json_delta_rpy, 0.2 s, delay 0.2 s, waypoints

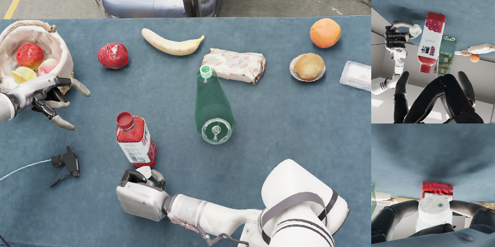R 345 50 46, 81 16 -56, -24 97 -8, 38, tips -7 96 119, -21 126 147, -25 71 85, -41 83 72, -57 78 64. L 445 185 168, -10 -95 -29, 97 -3 -22, 91, tips 36 72 132, 54 154 138, 39 76 68, 54 84 58, 67 81 46. Camera -5 -202 885, 50 17 -85, 9 -99 -14

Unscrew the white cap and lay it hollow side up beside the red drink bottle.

{"right": {"position": {"x": -0.6, "y": -0.7, "z": -13.5}, "rotation": {"roll": -3.2, "pitch": -3.6, "yaw": 1.7}, "grip": 0.00, "thumb": {"thumb_x": 0.0, "thumb_y": -0.2, "thumb_z": 0.2}, "index": {"index_x": 0.0, "index_y": -0.2, "index_z": 0.0}}, "left": {"position": {"x": -0.5, "y": -0.6, "z": -0.3}, "rotation": {"roll": -0.1, "pitch": 0.1, "yaw": 0.3}, "grip": 0.94, "thumb": {"thumb_x": -0.1, "thumb_y": 0.6, "thumb_z": -0.2}, "index": {"index_x": 0.1, "index_y": -0.7, "index_z": 0.1}}}
